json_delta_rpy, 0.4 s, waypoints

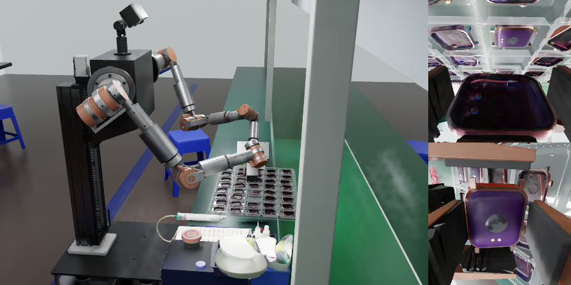R 503 6 89, 1 71 -71, 4 -71 -71, 38. L 503 14 79, 0 -71 -70, 100 0 0, 60. Camera 517 -1776 874, -10 93 -34, 99 10 0

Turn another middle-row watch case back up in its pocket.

{"right": {"rotation": {"roll": 0.0, "pitch": 0.1, "yaw": -0.1}, "grip": 0.34}, "left": {"position": {"x": 0.0, "y": 5.1, "z": 6.7}, "rotation": {"roll": 0.0, "pitch": 0.0, "yaw": 0.4}}}
